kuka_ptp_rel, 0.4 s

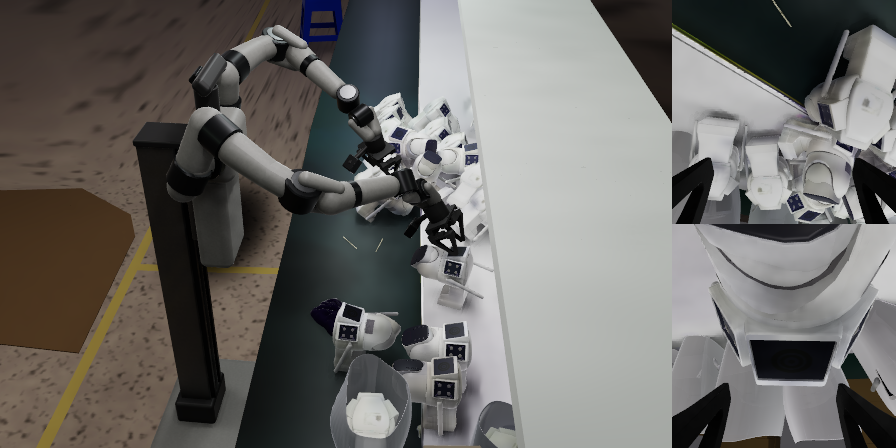R joints -63 16 -60 -69 -68 -20 -63, 630 -46 213, 57 -18 -80, 28 96 -2, 67. L joints -82 68 -82 -116 -29 -3 -69, 420 233 266, 26 23 -94, -65 76 1, 89. Camera 477 -1533 1278, -9 82 -56, 99 11 0

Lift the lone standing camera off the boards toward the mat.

R: PTP_REL {A1 0.94, A2 -2.35, A3 0.76, A4 4.41, A5 -2.40, A6 -0.82, A7 2.30}
R: GRIP(67.8)
L: GRIP(90.0)
